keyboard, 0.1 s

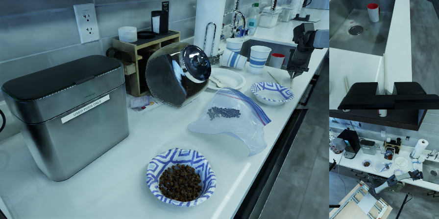R 581 382 865, 36 68 64, 88 -1 -48, 3. Camera 395, 0 54 84, 100 0 0

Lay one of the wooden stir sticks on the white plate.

> r14 w1 i1 x3
